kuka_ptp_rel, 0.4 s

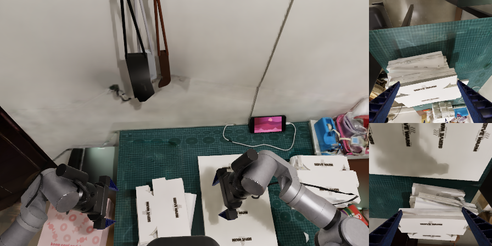R joints -52 -68 36 -113 -90 82 45, 344 -164 185, 3 27 -96, -99 -11 -6, 103. L joints -33 64 -14 -115 86 90 -40, 341 198 184, 7 -33 -94, 99 -6 9, 103. Camera 57 -22 1236, 50 -3 -87, -6 -100 1

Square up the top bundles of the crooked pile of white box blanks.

R: PTP_REL {A1 0.97, A2 0.26, A3 -0.03, A4 -0.07, A5 -0.11, A6 -0.94, A7 2.45}
L: PTP_REL {A1 -0.13, A2 1.65, A3 -2.08, A4 -0.21, A5 1.43, A6 -1.63, A7 -1.83}
